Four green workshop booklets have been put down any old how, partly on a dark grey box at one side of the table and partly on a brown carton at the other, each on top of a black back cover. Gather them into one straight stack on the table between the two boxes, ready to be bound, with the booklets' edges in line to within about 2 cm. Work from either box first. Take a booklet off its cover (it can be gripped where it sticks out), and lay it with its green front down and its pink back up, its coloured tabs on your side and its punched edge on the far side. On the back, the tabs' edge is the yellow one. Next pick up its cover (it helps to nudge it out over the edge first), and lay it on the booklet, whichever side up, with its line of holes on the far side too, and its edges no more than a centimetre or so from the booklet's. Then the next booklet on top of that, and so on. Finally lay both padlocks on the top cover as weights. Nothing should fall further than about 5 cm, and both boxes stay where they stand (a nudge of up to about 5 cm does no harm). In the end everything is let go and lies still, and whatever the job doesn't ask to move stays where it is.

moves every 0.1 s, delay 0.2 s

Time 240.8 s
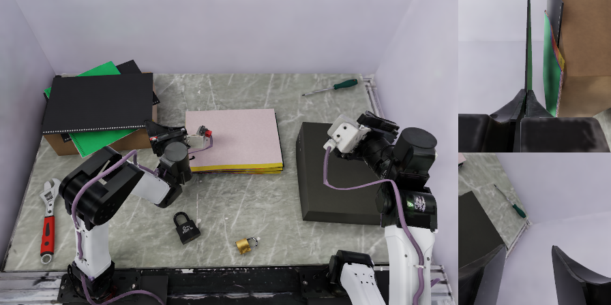C558 R576659369471526592541416536051 L450701399465500594500600500002

L495492499
L495491499
L495491499
L495490499
L495490499
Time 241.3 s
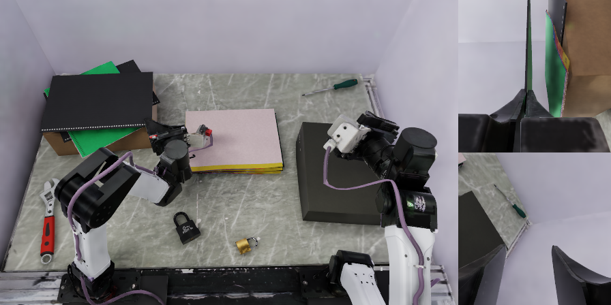C558 R576659369471526592541416536051 L450700399465501594498600498002

L496493499
L498497499
hold
L500502500
hold
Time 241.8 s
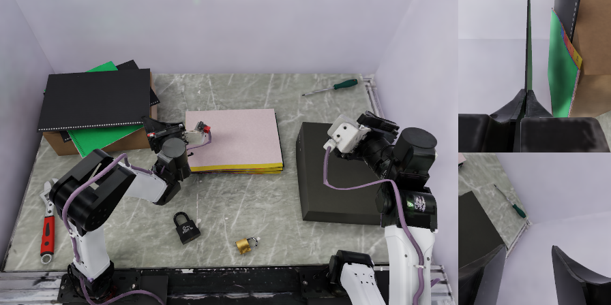C558 R576659369471526592541416536051 L449697399464500593500600500002

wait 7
R500501501498500502500 L504495500500502500498
R500503502496501503500 L508489499500504500498
R500506504492501506500 L517476497500508498498
R499508505489502510500 L525463494501513496498
R499506504489502510500 L526462494502513495498
R497506502488503512500 L532464491502517495498
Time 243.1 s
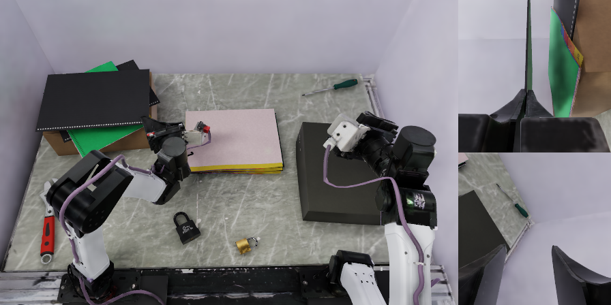C558 R577661370471528591542418539051 L449695398465501594500600499002

R497506501486503514500 L535472491500519496498
R496505501486503514500 L536478490498520498498
R496507502484504516500 L540476486499522496498
R493510502482503517500 L544475484500524494498
R493508500484502516500 L539481486500521495498
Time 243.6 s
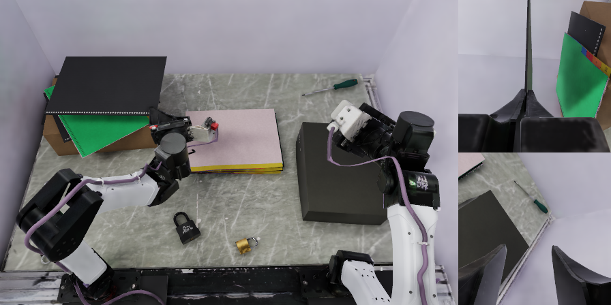C558 R577664373470538588553430548051 L458682394481500598507600502002

R491508500483502517500 L541483483500523494498
R490509499482503518500 L543486481500524493498
R489506497485502515500 L536489483500520494498
R488504498485502516500 L538490478500522493498
R486506498483503518500 L539494475500524493498
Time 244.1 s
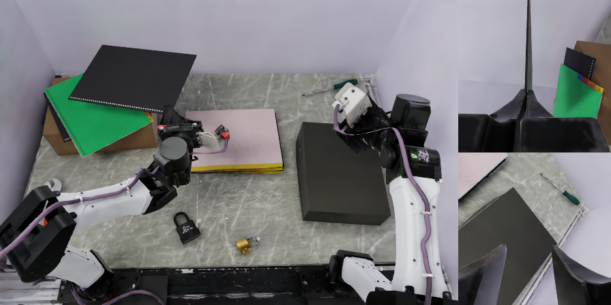C558 R576669377467551580565450558051 L471674389504500600515599500002

R488504498486502515500 L532498479500520494498
R487506498483503517500 L533503473500522493498
R486506497482503518500 L535510469499523493498
R487501497485502515500 L529513474499520495498
R485503498484502516500 L531512470500521493498
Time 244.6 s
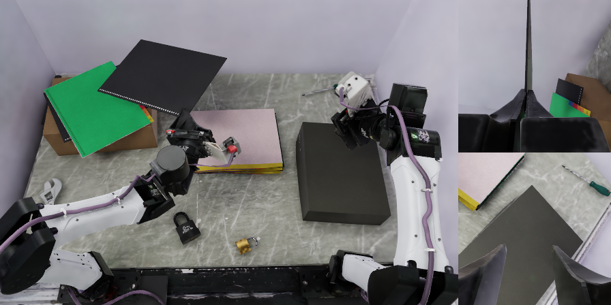C558 R574673378463559572573470561051 L482670381526497597524597497002

R483505497482502517500 L531512468501523491498
R485501496485502515500 L526511471501519492498
R484502497484502516500 L528513468502521490498
R482502495483502517500 L528513467502521488498
R483499496484502516500 L525514469503520488498
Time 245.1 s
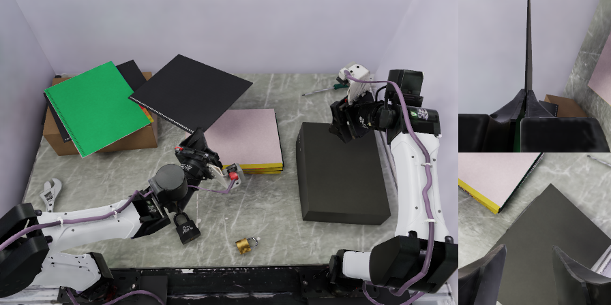C558 R571676381457565563579492561051 L491676372546498589528595488002

R481501497483502517500 L523518467502520488498
R480502496481502517500 L524520465503521488498
R481499495483502516500 L520520468502518489498
R479499497481502517500 L517519470502517490498
R476499496479503519500 L513512472503515489498
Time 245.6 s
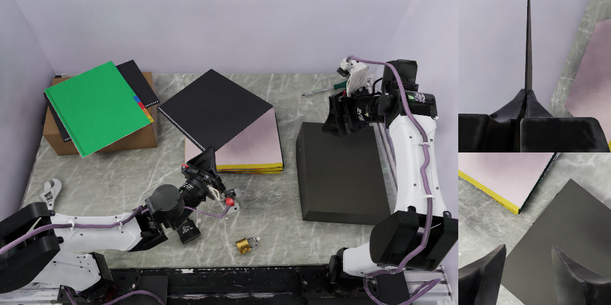C558 R568679383451569553581514557051 L498684362562493578534592482002

R474499497477503520500 L509505477503513490498
R472500497475503522500 L506502481503510492498
R471499496474503522500 L504496486503507493498
R470497496473503522500 L503495488503506494498
R469495496473503522500 L503500490502505497498
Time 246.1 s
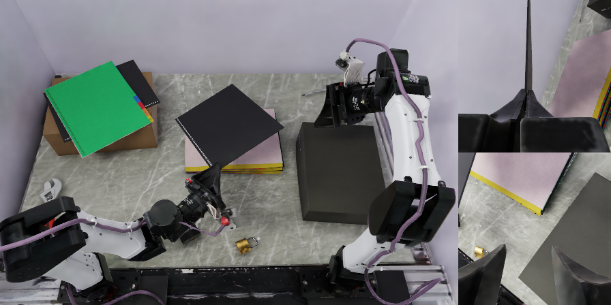C558 R564681386443570543580536548051 L501691356570489571537590478002

R469494496473503522500 L502503491501505499498
R469493495472504522500 L502504491501504499498
R470492496472504522500 L502505491501504500498
R470490497471504522500 L502504493500504500498
R470489498471504522500 L502501495
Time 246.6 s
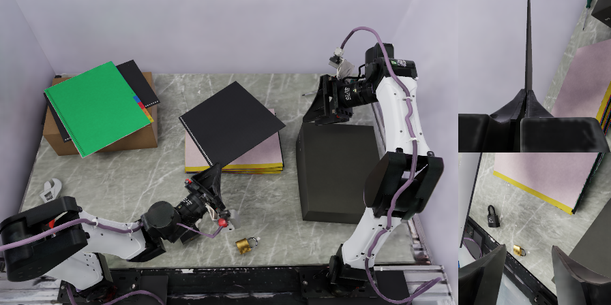C558 R557684389430567526572564528051 L501689355571485569540589479002

R471488498471504522500 L501498498
R471488498471504522500 L500498499
R471487498471504522500
R470486500472504522500
R467488499475503519500
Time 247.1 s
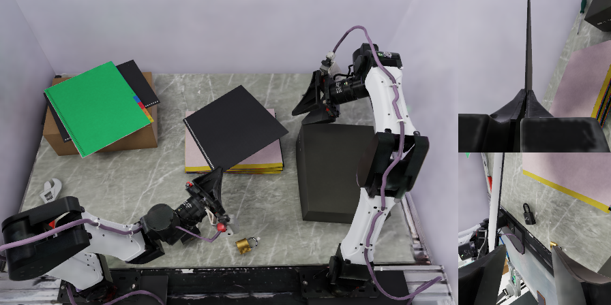C558 R550686393420558513559581503051 L502690353573485567539589477002

R465489499478503517500
R462492497484502513500
R462494498489501511500
R469498497492501509500
R474494497495501507500
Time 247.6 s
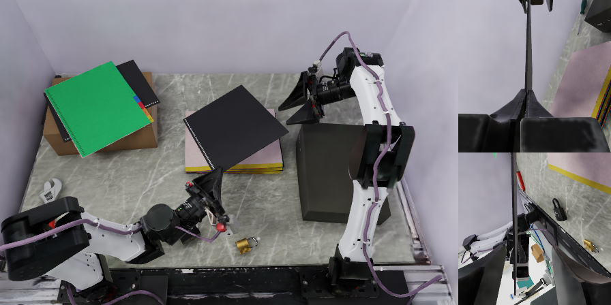C558 R540688395413548504547586482051 L502689353573484566540589477002

R478491497497501507500
R480487496498501506500
R481485493499500506500
R483483492500500506500
R485482491500499505500
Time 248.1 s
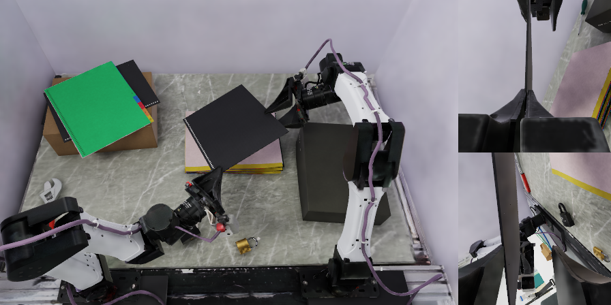C558 R532694396412547502545586476051 L502689353573484566540589477002

R486482492500499505500
R485483492500499505500
R487483491499499505500
R490483489499499505460
R492481490499499505460
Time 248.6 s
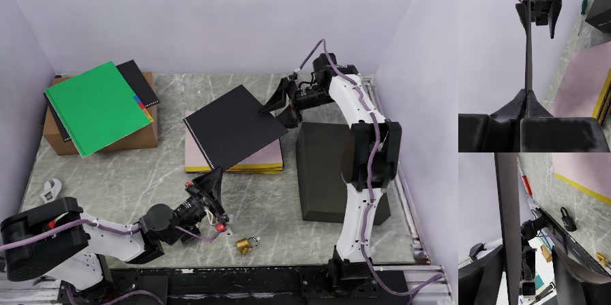C558 R528695397411546503544587477051 L502689353573484566540589477002

R494481489499499505460
R495484490499499504486 L499495501
R496485489499499503493 L498495502502498498498
R497488489 L498495502502498498498
R497490490 L498496502
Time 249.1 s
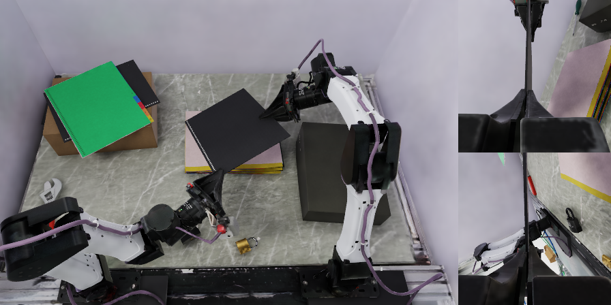C558 R526693397410544504542588476003 L503691352575487565538589475002

R497494491499498502500 L498498503
R496498492498497501498 L498500504
R496501493497497501498 L498502504
R496501493497497501498 L498501504
R496500493498497501498 L498501504
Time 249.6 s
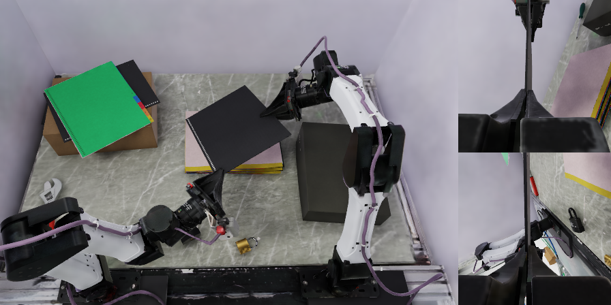C558 R527690396410543506541588477002 L503689352575484565539589477002

R496500494498497501498 L498502504
R496500494498497501498 L498501504
R496500494498497501498 L498502504
R496501494498497501498 L498501504
R496500494498497501498 L498502504500498500540
R496500494498497501498 L498501504500498500540
R496500495498498501498 L498502504499498500540
L500505503499499502513
R502499504 L502506502499500502509
R503500504 L502506501
R503500504 L503505500
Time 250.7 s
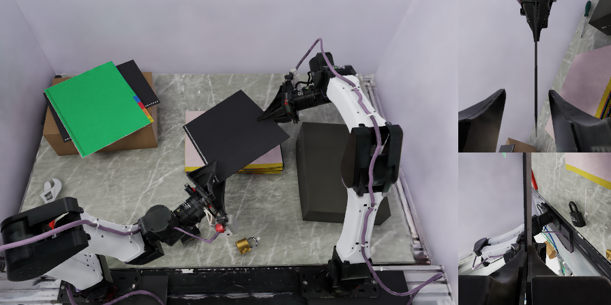C558 R525690393410544501542588477002 L502688353573482566542588479048

R503501504 L502501499
R502501504 L502500499
R501501504
R501501503 L501500499
R501501503 L496501495
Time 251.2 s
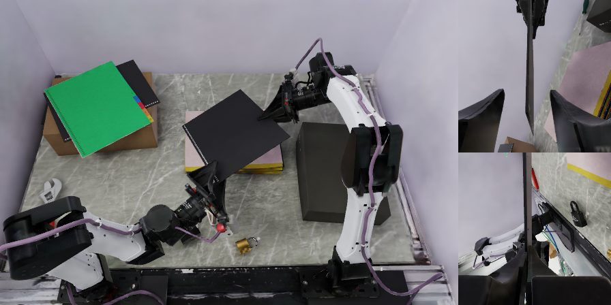C558 R525690393410543501541588477002 L502689353572484567540589478051

R501501502 L491502490
R500500501502500499498 L481503487499500501500
R500499501503499499498 L472504484499499501500
R501494501508499496498 L464501495498496502500
R502489501512499493498 L461501507497493504500
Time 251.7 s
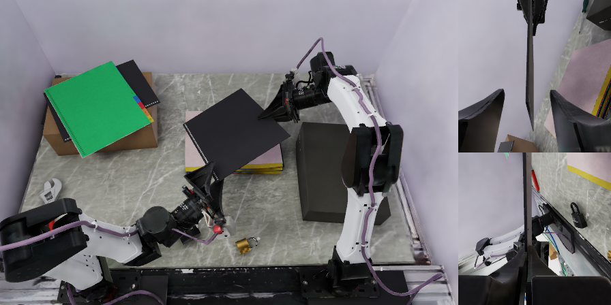C558 R525690394410543502541588477002 L499689352572484567540589478051

R503484502517499491498 L462502519495491506500
R505480502521499488498 L463506527493490508500
R505477501522499487498 L470511527491493510500
R505477500523499487498 L474510526490494510500
R504479499522499487498 L475502525490495509500
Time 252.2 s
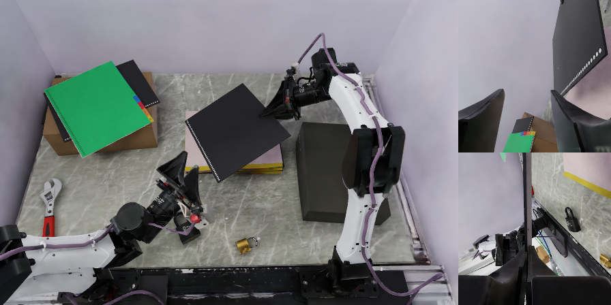C558 R526688395411546506545588485002 L483684357563483576544588484051

R503482497521498486498 L474495524491495507500
R501487498517498488498 L484499515492498505500
R501487499518498488498 L483500513491499505500
R502487498518498488498 L481500513490499506500
R503485498520498487498 L471492518490496505500
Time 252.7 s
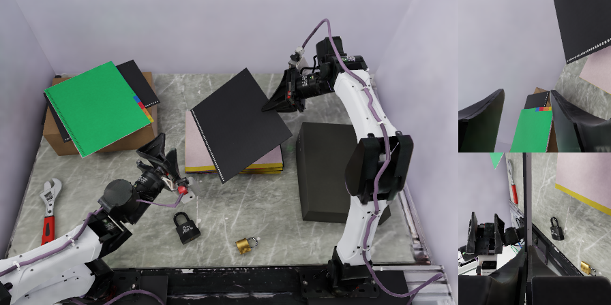C558 R527682396416552514553585502002 L470681367553493584539590483051

R503485498519499489498 L479489512493497503500
R503484499520498489498 L480491509492498503500
R503484500521498488498 L479495508491498504500
R503486501522498487498 L469489512490496504500
R502489502519498489498 L476488508493497503500
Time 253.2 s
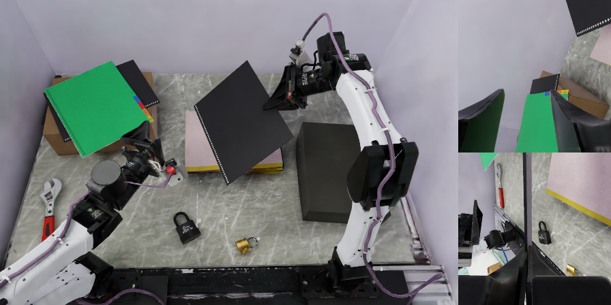C558 R528679395420556520559579514002 L460677374546502589536591479051

R502488503520498488498 L478487507493498503500
R503488503522498488498 L478490506492499504500
R503488503523498487498 L473487508492497504500
R503486501526497486498 L474486508493497504500
R504486500528497484498 L480490507493499504500
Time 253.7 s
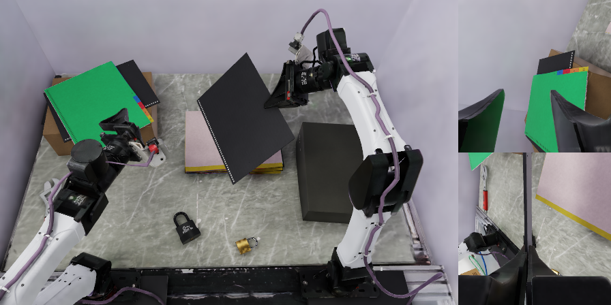C558 R528676395424559527565570528002 L446671379537510592535590476051

R505490501530496482498 L489498504493501503500
R505491502531496482498 L495501501495502503500
R506493503531496481498 L502502498497504502500
R506493504531496481498 L504502498498504501500
R506493504532496481498 L503499498
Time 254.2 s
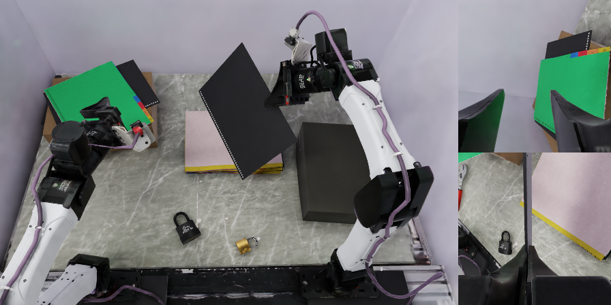C558 R528671392430560538571551549002 L438667382532516593534590473051

R507493505532496481498 L504497499
R507495505532496481498 L503497499
R507494506533496481498 L502496499
R507496507533495480498 L502497499
R507497507533495480498
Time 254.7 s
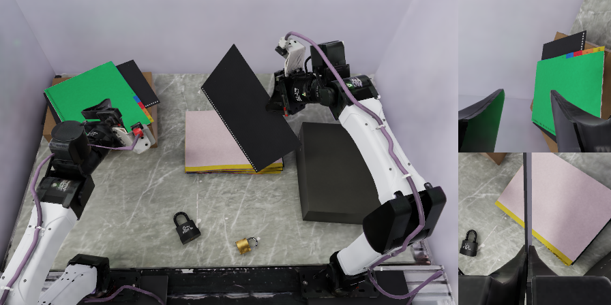C558 R528671389436559549571522566002 L439667382534518592533590471051

R507498509533496480498
R506500510532496480498
R505501512532496480498
R504502514532496481498
R503504515533496481498
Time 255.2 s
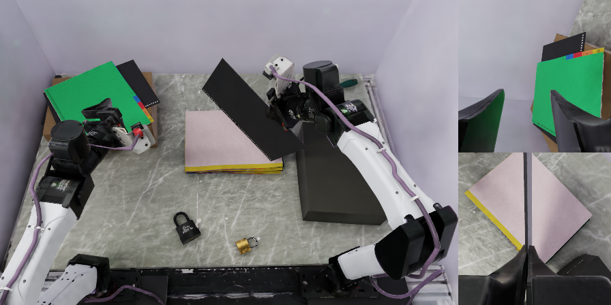C558 R528674386440556558565492575002 L439667381535518592533590470051

R502505515533496481498
R500505517533496481498
R498505518533496481498
R497507520533496481498
R495509520533496481498
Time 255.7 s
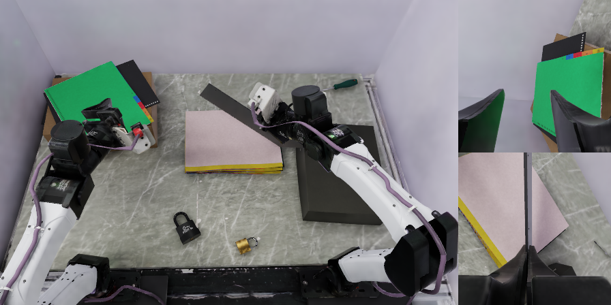C558 R527684386443551565549458576002 L439667381535518592533590470051

R493511520534496481498
R491513520534496482498
R489519520533497482498
R489524519532497482498
R493510517526500488498
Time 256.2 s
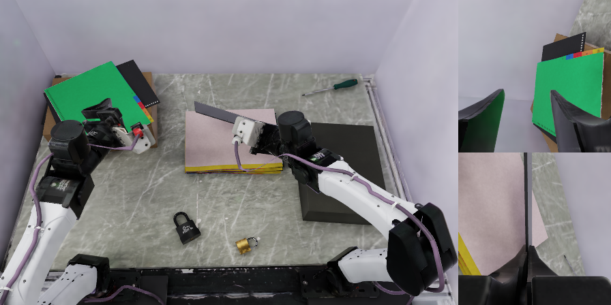C558 R523694388444544570529432567002 L439667381535518592533590470051

R494509513526499489498
R493510509525499490498
R495509506522500491498
R496512504520501492498
R499504504519502495498
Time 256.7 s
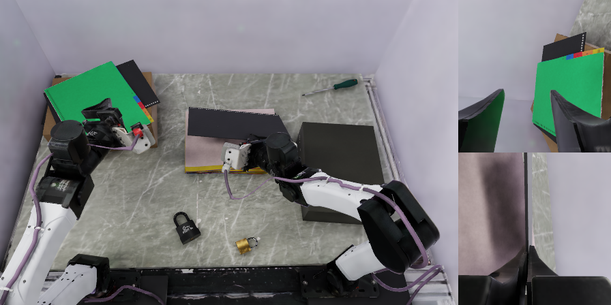C558 R518709390443537574508414550002 L439667381535518592533590471051

R499505503517502495498
R501500503514503496498
R502497503513503498498
R504497503511504499498
R504500502510504498498
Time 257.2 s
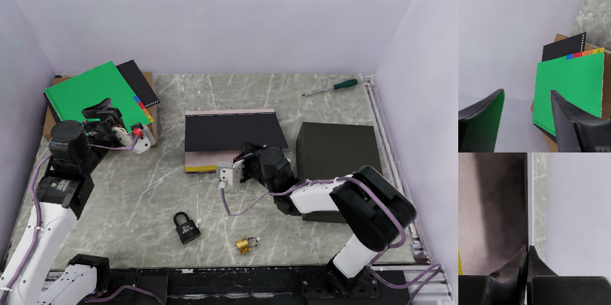C558 R516716389442533575499408539002 L439667381535518592533590471051

R504502502509504498498
R504500502508505499498
R505500502508505499498
R506499502507505500498
R506499502506505500498
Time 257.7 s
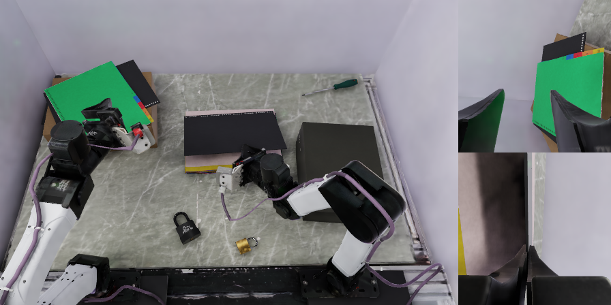C558 R515719389441530575497406535002 L439667381535518592533590471051

R506499502505506500498
R506498502504506499498
R507498502504506499498
R507498501504505499498
R507497502504505499498
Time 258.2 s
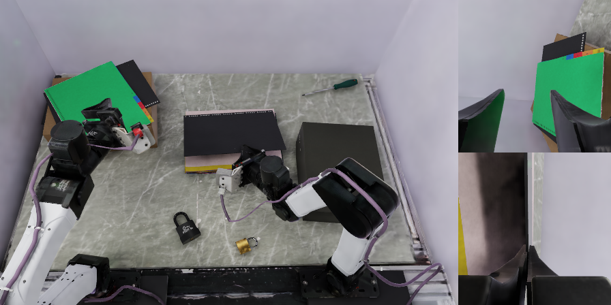C558 R515720389441528576497406533002 L439667381535518592533590471051

R507497502504505499498
R507497502504506499498
R506498501503505499498
R505497501503504499498
R504497502502503500498
R503498502
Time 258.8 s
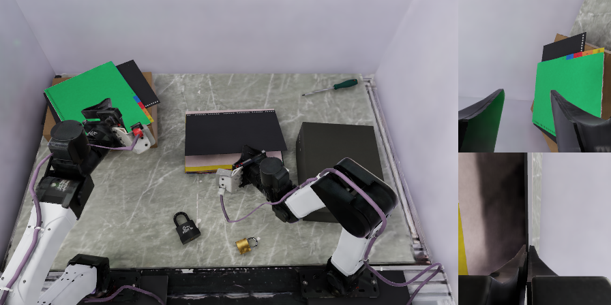C558 R516720389443527578497405531002 L439667381535518592533590471051

hold
hold
hold
hold
R498502499
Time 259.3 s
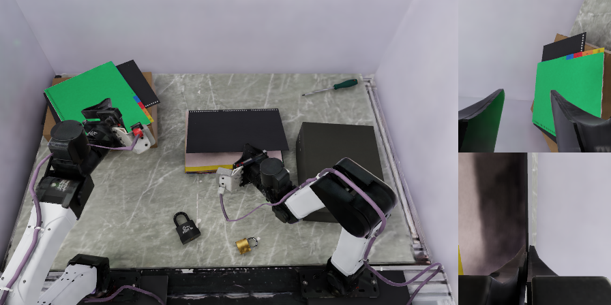C558 R517719390445526580498404529002 L439667381535518592533590471051

R497502498
R495503498499498500498
R495503498
R495503499
R494502499
R494500499
R495499499
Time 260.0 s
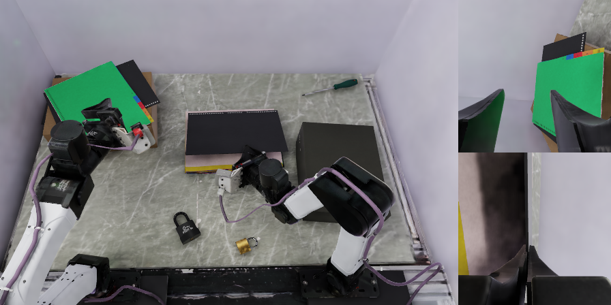C558 R517721389445527579497405530002 L439667381535518592533590471051

R497498500
R498498501
R498498501
R498498501
R498498501
R498498501
R498499501
R498498501
R498499501
R498499501
R498499501
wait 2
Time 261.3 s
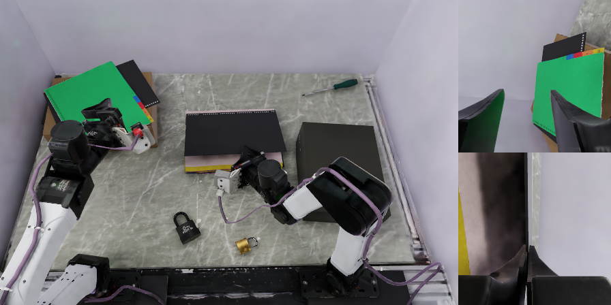C558 R516721389444526579497405530002 L439667381535518592533590471051

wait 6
R500501500 L498499502499498498500
R500502500 L495498503498497496500
R500504500 L490495505496493491500
R500504500 L486495507493490487500
R500504500500499501530 L479496510489486483500
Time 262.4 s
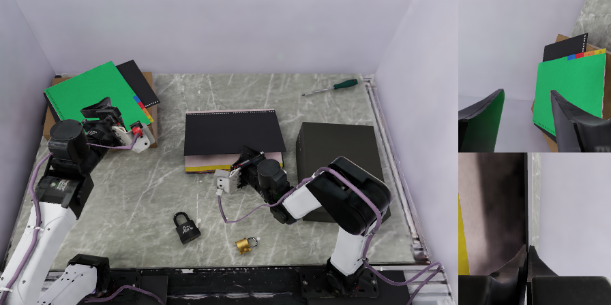C558 R515721389444526579497405530002 L439666381534517592534590471051

R500503499500499500530 L474500510487484480500
R500503500498499500526 L472504510485483478500
R499502500496499501500 L473508508484482477500
R498504500491498501500 L475509508484482476500
R498506500487498500500 L475510508484482476500
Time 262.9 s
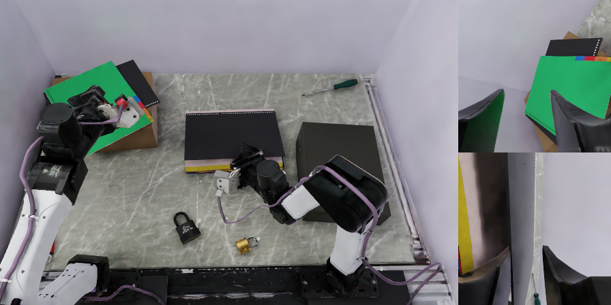C558 R515723389444527579497405531031 L434659385525515596553581473051

R500506499483498500500 L475511507484482475500
R502504499480499500500 L475512507485482475500
R504506498478499499500 L476513506485482475500
R505510497476500498500 L477513505486482475500
R507514491477500498500 L478513505486481475500
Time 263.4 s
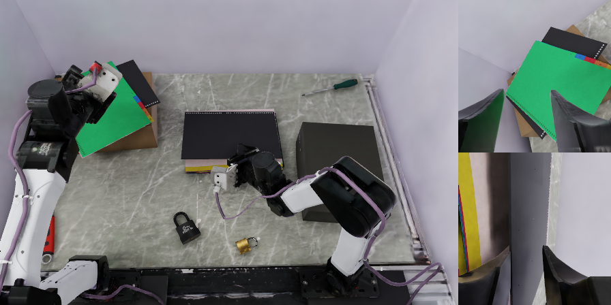C558 R512724390442538572496411545031 L425656390510523597579557478051

R508516487478500497500 L479513505486481474500
R510514480483500498500 L479514505487481474500
R510509477487501498500 L479515505487481474500
R509500474492501499500 L480516504488481475500
R511495471496502500500 L482515504488481475500
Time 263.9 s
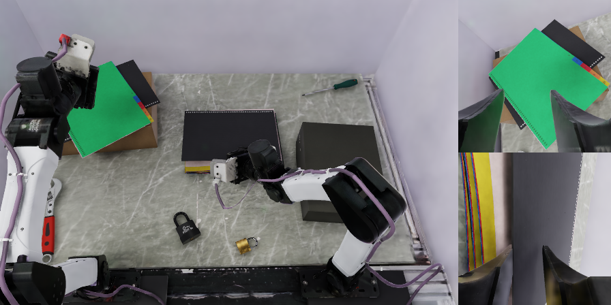C558 R513728388443554562494422563031 L419654393500530595594533490051

R508489468 L484514503489483478500
R508487468498502498500 L486514501490485481500
R497483478501501497500 L489515499492489486500
R488482484503501497500 L492516497493492491500
R476489491505500497500 L493515496494495494500
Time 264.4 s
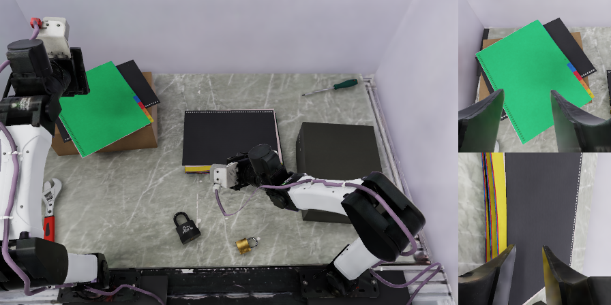C558 R511722379441554559496424565031 L414654397490539592600506508051

R468490498507500499500 L494512496494496497500
R463492504509501500500 L494511497495497498500
R476496506508502500500 L494511498495498499500
R474493507509502501505 L494511498495498499500
R470487509511502503505 L495510498496498499500
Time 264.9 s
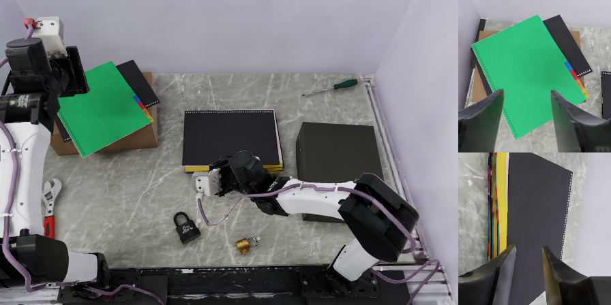C558 R499719375439553559490421561031 L413655397489542590599500512051

R460485510513501504500 L497507498497499500500
R467487508512500503500 L499503498
R468488507513500502500
R467486508514500502500
R459484509515500503500
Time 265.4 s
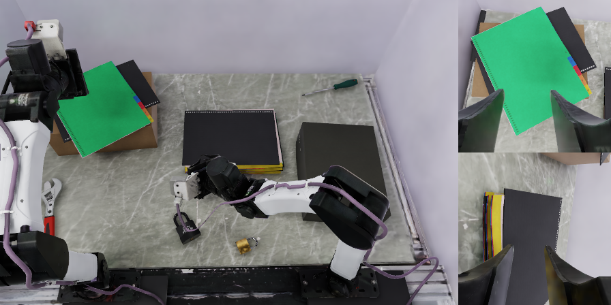C558 R485719375436547562491416554036 L412658396488545588599500514051

R467486507513500503500
R468487507513500503500
R468486508514500503500
R460485508515500503500
R468488506513500502500
